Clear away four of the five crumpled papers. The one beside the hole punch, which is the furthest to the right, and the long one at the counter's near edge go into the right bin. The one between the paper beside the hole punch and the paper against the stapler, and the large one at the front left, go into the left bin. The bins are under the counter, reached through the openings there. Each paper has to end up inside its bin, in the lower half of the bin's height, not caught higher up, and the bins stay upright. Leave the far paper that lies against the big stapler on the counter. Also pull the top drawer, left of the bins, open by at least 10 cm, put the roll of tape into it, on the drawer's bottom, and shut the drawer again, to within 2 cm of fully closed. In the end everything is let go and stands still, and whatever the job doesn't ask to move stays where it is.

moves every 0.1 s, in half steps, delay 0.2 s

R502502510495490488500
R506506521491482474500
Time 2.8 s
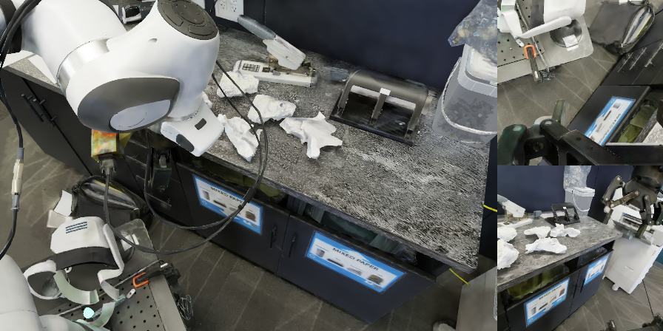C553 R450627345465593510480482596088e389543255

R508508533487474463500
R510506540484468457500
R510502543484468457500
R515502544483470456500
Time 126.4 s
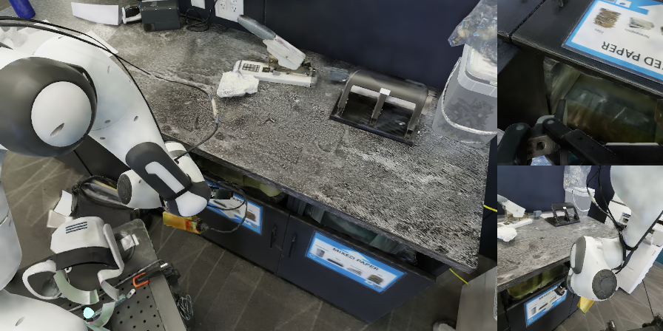C553 R477712382555571543417541538085e427560321

done
